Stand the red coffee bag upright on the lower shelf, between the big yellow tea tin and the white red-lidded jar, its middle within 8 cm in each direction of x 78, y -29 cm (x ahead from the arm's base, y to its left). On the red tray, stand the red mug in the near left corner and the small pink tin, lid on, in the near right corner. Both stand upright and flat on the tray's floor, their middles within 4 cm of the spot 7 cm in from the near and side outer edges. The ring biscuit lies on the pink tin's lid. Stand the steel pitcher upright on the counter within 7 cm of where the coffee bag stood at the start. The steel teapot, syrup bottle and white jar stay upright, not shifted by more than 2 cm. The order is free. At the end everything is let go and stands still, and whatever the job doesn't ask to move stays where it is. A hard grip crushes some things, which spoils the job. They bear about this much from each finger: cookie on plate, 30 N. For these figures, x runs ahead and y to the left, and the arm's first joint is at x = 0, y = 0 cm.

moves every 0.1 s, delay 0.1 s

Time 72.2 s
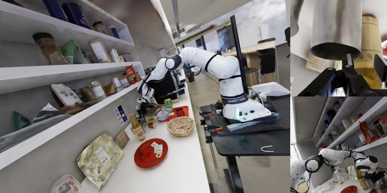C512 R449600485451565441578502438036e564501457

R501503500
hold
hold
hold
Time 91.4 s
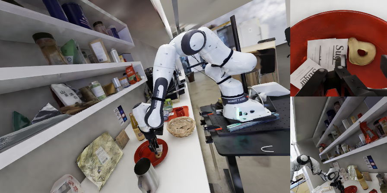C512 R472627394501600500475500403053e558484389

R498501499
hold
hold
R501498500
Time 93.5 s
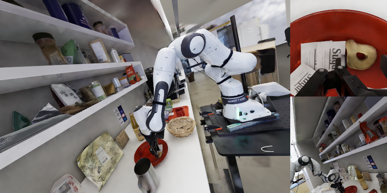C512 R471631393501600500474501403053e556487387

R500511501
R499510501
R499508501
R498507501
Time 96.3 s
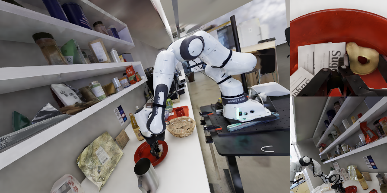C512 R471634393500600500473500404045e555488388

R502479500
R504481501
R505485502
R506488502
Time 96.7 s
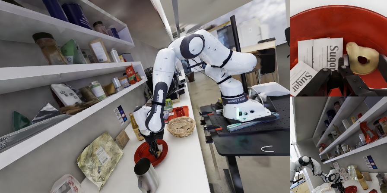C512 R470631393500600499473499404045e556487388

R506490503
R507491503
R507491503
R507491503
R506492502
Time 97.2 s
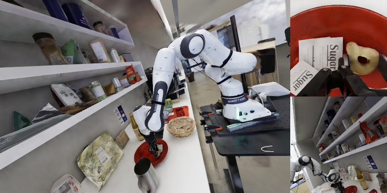C512 R470630393500600499473499404045e556486388

R506493502
R505496501
R504499501
hold
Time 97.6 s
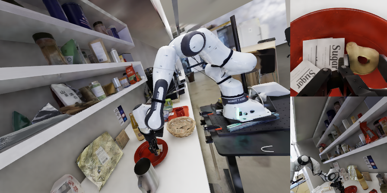C512 R471628393501600500474500403045e557485388

hold
R498501500
R497501500
R497501500
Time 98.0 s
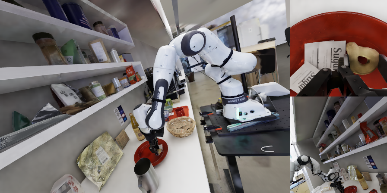C512 R472628394501600500473500404045e558484388

R497501500
R497501500
R497501500
R497501500
R497501500
R498498504
R499496509500499501500
R505489521
R512483531500498501500
R515481531499497501500
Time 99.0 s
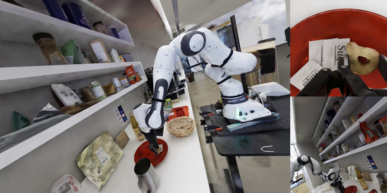C512 R472627396501600501473501404046e558484389

R521478534499496501500
R524477536498496500500
R527476538498496500500
R523481529498496500500
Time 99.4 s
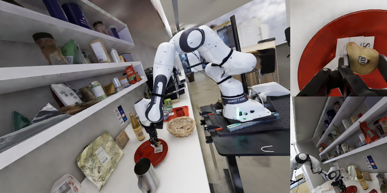C512 R475622407501600502474502403046e561479393

R523481529498496500500
R524481530499496500500
R526479534499496501500
R522482527498496501500
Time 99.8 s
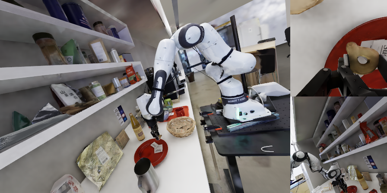C512 R480617417501600502475502403046e565474398

R523482529498496501500
R523481532498496501500
R525480536499496501500
R521484528499497501500
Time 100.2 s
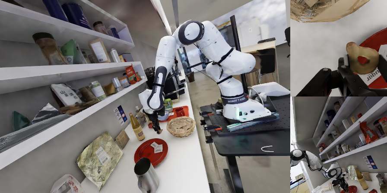C512 R486613427501600501477501403046e569470403

R522483529498497500500
R523483530498497500500
R526482535498496500500
R523485528498497500500
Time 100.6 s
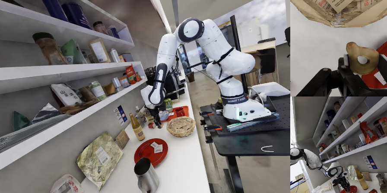C512 R490609437500600502477502403046e574467407

R524485528498497500500
R525485529498497500500
R527484533498497500500
R523486526498497500500
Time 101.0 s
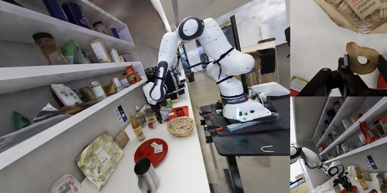C512 R496606447500600502478502403046e577464410

R524487528498497500500
R525487529498497500500
R528487534498497500500
R523489527498497500500
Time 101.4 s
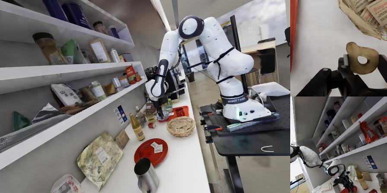C512 R502603457500600502478502402046e581462414

R524489528498498500500
R526490529498498500500
R528490533498498500500
R524492526498497500500
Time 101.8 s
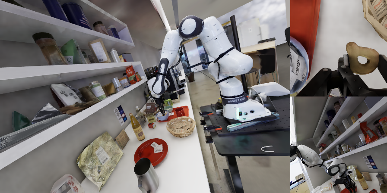C512 R508601467500600502478502403046e584461417

R525492527498497500500
R526493528498498500500
R529494532
R524495526
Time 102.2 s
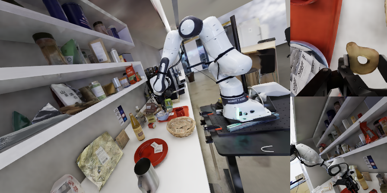C512 R515600476501600502477502403046e586461420

R525496526
R526496527498498501500
R530497531
R524497525
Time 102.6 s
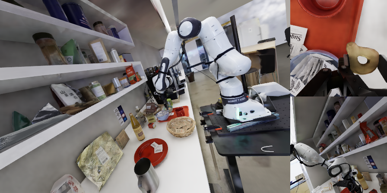C512 R523600486501600502477502403046e588461422

R525498525
R525500526498499501500
R528502530
R523502524
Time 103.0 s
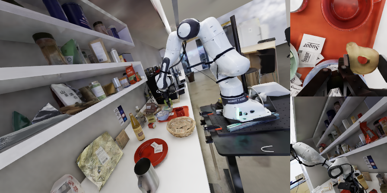C512 R531600494501600502477502403046e589460425

R524504525
R525507527498500502500
R528509531
R522508527
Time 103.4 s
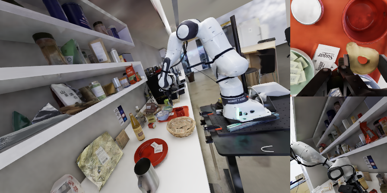C512 R539601502501600501476501403046e590461428

R522509530
R521509533500500501500
R524510538
R518509533
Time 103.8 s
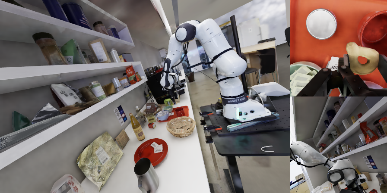C512 R548603509501600500475500403046e590462431

R519514533
R518518532500500501500
R517520532
R510517526
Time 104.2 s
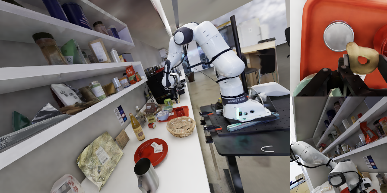C512 R556606516502600499473500404046e589464435

R504519521
R499520516
R498521514501498502500
R498520513
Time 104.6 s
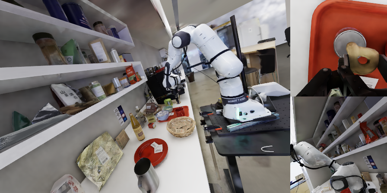C512 R559610520502600499473500404046e586466439

R499518513
R498514512
R497512511
R496512510501499503500
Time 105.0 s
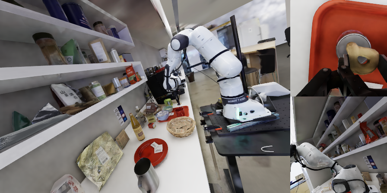C512 R560614521502600499473500404046e584469441

R495513509501499503500
R496513509
R496511509
R496508509
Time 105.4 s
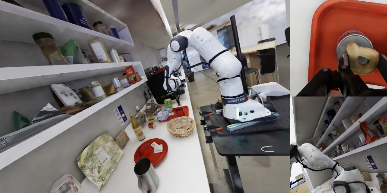C512 R560617521502600499473500404046e583470442

R496506508
R495505508
R496504508
R497504507
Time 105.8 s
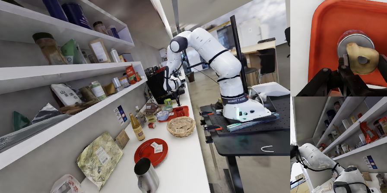C512 R560618522501600499473500404046e582471443

R499503505
R499502503
hold
hold
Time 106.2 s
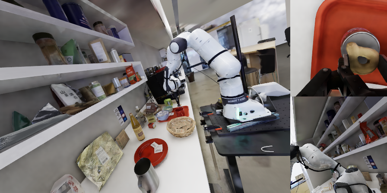C512 R559619523500600500474500403046e582472444

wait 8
R501501498
R502503498
R502508498
R502511497
R503513497
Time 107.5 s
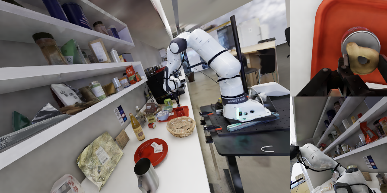C512 R559619524500600500474500404046e582472445

R503512498
R503511498
R502511499
R502510499
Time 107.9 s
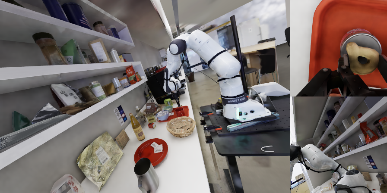C512 R559622523500600500474500404046e581473446

R502509499
R501508500
R501506500
R500505500
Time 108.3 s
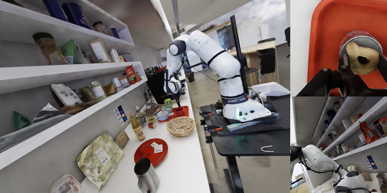C512 R560624523500600500473500404046e580474447

R500504501
R500503501
R500503501500500500512
R500503501500500500512
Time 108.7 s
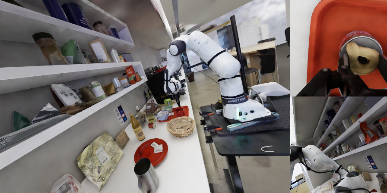C512 R560624523500600500473500404046e580474447

R500503501500500500510
R500502501
hold
hold
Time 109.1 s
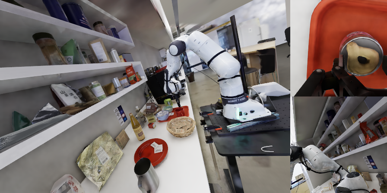C512 R560625523500600500473500404058e580475447

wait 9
R500494499
R500489499
R501473497
R502457495
R503438487
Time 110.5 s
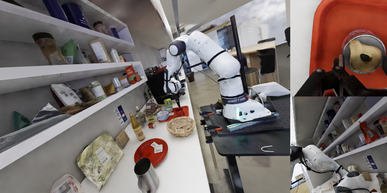C512 R559623524500600501474501403057e581474446

R503425478
R504423469
R506426463
R508442464
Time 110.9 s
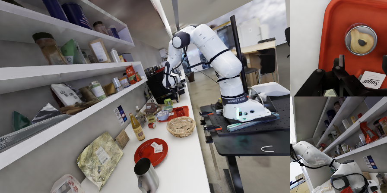C512 R559605525500600502475502403057e589465439

R508457467
R508475473
R507488479
R506495483
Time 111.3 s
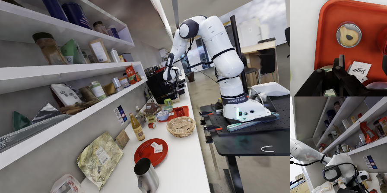C512 R559592520498600501475501403057e600459431

R506498486
R505498487
R505498488
R504497490
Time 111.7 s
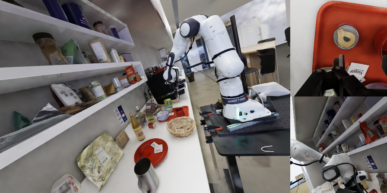C512 R560592518499600501474501403057e602458431

R503496493
R502497496
R501498499
hold
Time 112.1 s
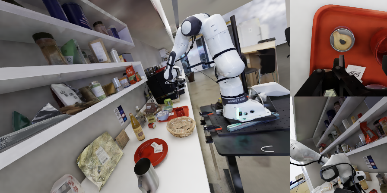C512 R561591516500600500473500404057e603457429

hold
hold
hold
hold
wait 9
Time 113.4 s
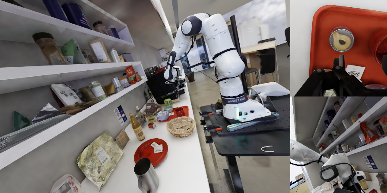C512 R561591515500600500473500404057e604457429

R499500502
R498499502
R498499502
R499499501
hold
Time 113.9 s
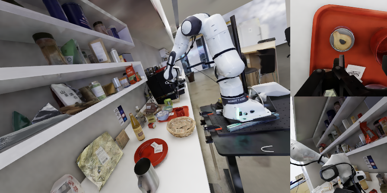C512 R561591516500600500474500404057e604457429

done
